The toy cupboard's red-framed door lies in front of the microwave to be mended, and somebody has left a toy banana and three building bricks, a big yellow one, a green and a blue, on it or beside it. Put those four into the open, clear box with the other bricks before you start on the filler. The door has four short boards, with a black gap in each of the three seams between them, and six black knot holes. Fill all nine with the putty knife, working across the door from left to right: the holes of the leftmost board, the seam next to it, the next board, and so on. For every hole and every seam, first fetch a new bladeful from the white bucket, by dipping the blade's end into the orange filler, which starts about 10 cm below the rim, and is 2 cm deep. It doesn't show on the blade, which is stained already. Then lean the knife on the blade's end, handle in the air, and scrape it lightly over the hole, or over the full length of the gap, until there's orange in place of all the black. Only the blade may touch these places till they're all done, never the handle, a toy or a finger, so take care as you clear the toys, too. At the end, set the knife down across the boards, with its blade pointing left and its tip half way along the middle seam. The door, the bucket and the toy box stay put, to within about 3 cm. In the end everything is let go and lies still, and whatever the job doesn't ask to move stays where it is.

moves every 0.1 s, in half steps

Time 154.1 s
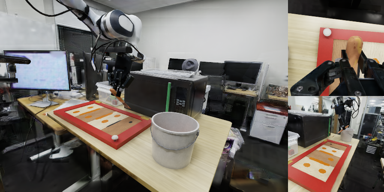C516 R469541392482592465414502551023e400440337

R410596547510518500490
R444592525509514502490
R467584509507510503490
R485568505505508503490
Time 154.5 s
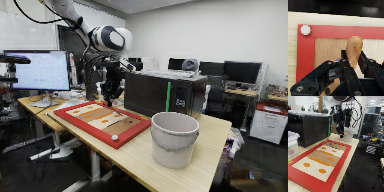C516 R458556397481593469417502556023e398440339

R493554506503506503490
R495534507503504503490
R498518509503504503490
R498508509503504503490
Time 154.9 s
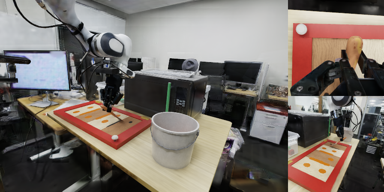C516 R458561397481593469417502556023e399441340

R498504509503504503490
R497502507503504503490
R497502507503504503490
R499502506
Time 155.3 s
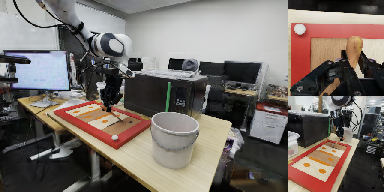C516 R457562398480594470418501557023e399441340

R501502504
R502502502
R502502502
hold
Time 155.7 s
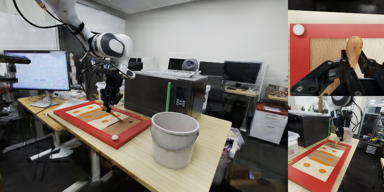C516 R457562398480594471419500558023e399441340

hold
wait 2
R503498503
hold
hold
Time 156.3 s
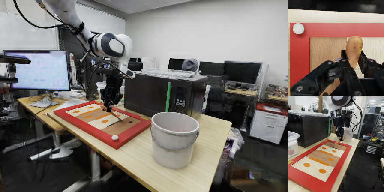C516 R457562398480594471418500558023e399441340

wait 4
R491496486
R482494475
R473494461
R464496449
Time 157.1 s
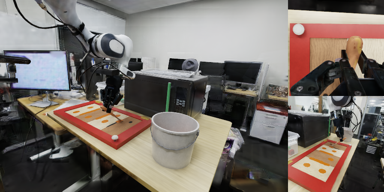C516 R457562397479593471418500557023e399441340

R456494440
R453494437
R453494437
R455494438
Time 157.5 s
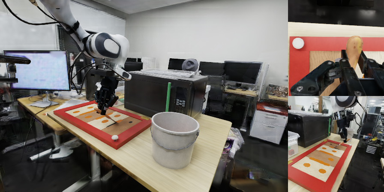C516 R452562390478593469418500557023e396438336

R455496438
R457496438
R457496438
R457496436
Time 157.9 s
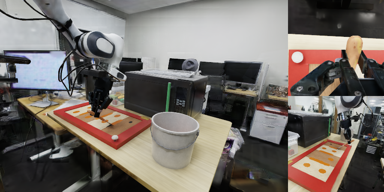C516 R447563384478593469418499558023e392435332

R457496436
R457496436
R462480441
R465464444
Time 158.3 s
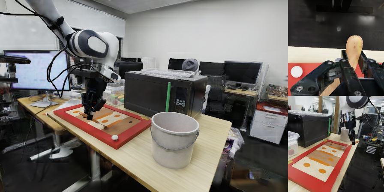C516 R442562377478593470418499558023e387433327

R477430454
R487402460502498498490
R521380456498494498490
R553368455494492499490
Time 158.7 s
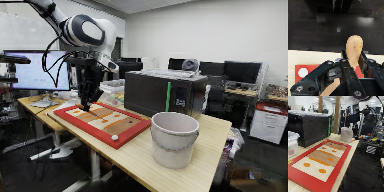C516 R441552374478593471418499557023e381431321

R599378447490486500490
R630392442486484503490
R648408440484480504490
R659422443483480506490
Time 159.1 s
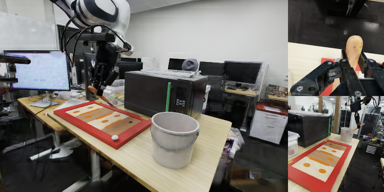C516 R457534367480592467414499550023e382431319

R664432446481480506490
R667436450479480507490
R671440451479478507490
R674440452479478507490
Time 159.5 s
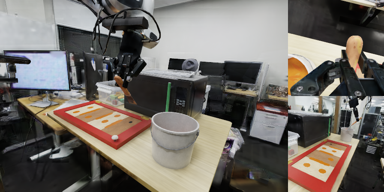C516 R483522358482589458408500539023e396435327

R676444452479480507490
R678448451479480507490
R668462456481482506490
R659476460481484506490
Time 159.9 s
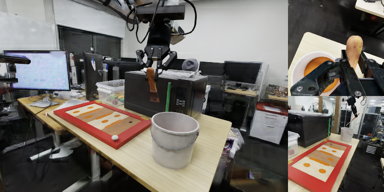C516 R504516352484586451405500530023e409443333

R635512469485486505490
R614544478486490503490
R583586487488494503490
R560614493490496500490
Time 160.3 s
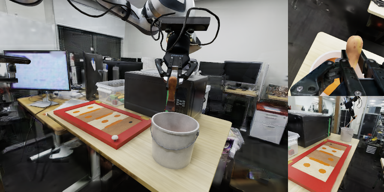C516 R521524348484582445403498525023e423455339

R542630497494496499490
R531636499495496497490
R520622498497500495490
R512608497499502494490
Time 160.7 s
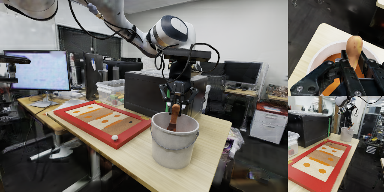C516 R525544349484581443403497522023e428463342

R508580498499502494490
R504558499501502494490
R502532500501502494490
R502514498501502494490
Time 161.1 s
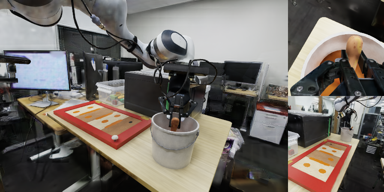C516 R525553349484580443403497522023e430466343

R502504498501502494490
R502502498501502494490
R502502498501502494490
R501502496501502494490
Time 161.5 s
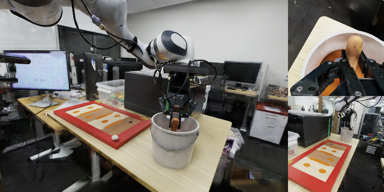C516 R526554350485581443403498523023e430466343

R499500494
R497498495
R495494495
R495494497
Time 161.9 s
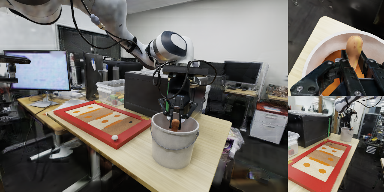C516 R526554349486581443403500523023e430465343

R496496499
hold
hold
hold
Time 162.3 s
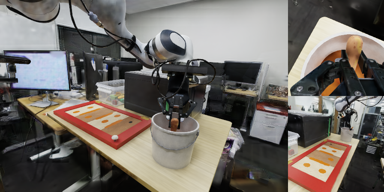C516 R525553349486581443403500523023e429464342

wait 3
R504484499
R504468499
R502436498
R501408496
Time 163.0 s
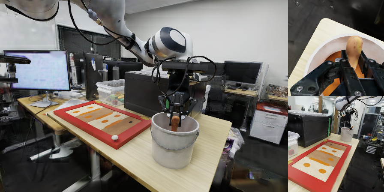C516 R525551349487581443403501523023e429463342

R496378493
R496358491
R494352491
R494354493
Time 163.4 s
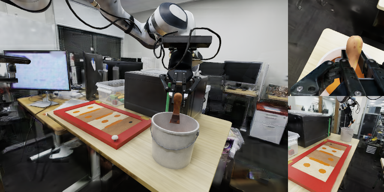C516 R525530348488581443403502524023e425458340

R485378505501502506490
R475400516501504506490
R457438536503508505490
R441470556507510505490
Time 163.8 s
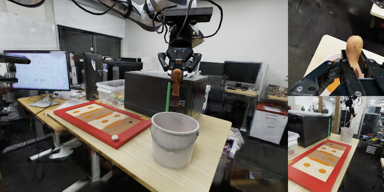C516 R522515349487582444404502526023e423455339

R420508580511514502490
R402534592511518502490
R386552596513520501490
R381562597512522499490
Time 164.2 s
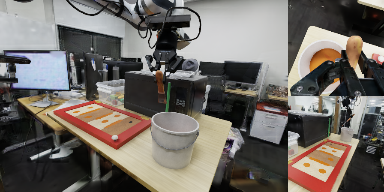C516 R512519361484584448406502533023e419453340

R380566595514522497490
R380566593516524496490
R379564591516524496490
R381562589516524498490
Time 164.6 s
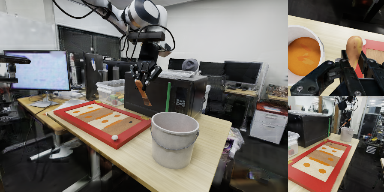C516 R494530378481588456410502544023e411448341

R384568586516524498490
R388572583514524497490
R405580569512520497490
R419586557510516500490
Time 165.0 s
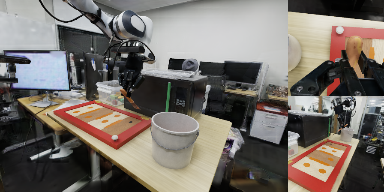C516 R479542391479591463415502553023e407445341

R441592538508514500490
R459594526509512502490
R476582514507508503490
R488572511505506503490
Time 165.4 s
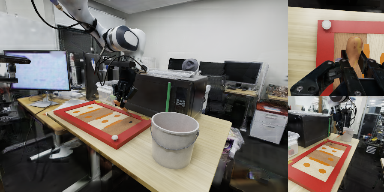C516 R473554394479592466417502556023e406445342

R494558510503506503490
R496548511503504503490
R499530513503504503490
R499518513503504503490
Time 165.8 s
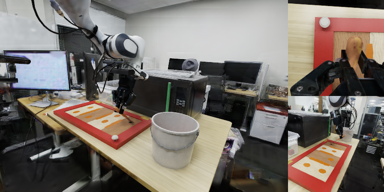C516 R472561394479592466417502556023e407446344

R499508513503504503490
R499506513503504503490
R499506513503504503490
R499506513503504503490
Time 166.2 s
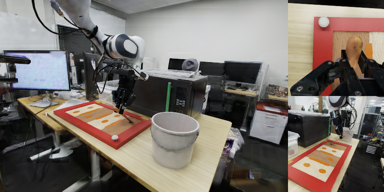C516 R472562394478592467418501557023e407446344

R500504510
R504504507
R505504505
R507502505
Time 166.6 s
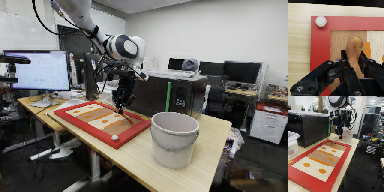C516 R471562395477592468418500558023e407447344

R507500503
R504500501
hold
hold
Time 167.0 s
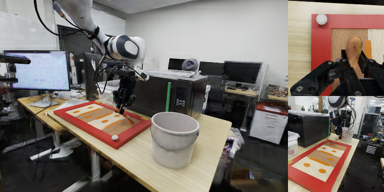C516 R472563396477592468418500558023e408447345

hold
R497498497
R497498497
R497498497
R497498497
R497498497
R497498497
R491498490
R488500482
R483500477
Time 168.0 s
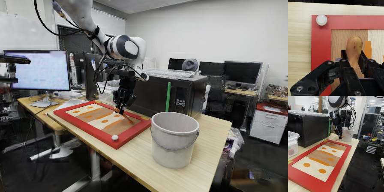C516 R472563395477592468418500558023e408447345

R479500470
R473500463
R471498462
R471490462
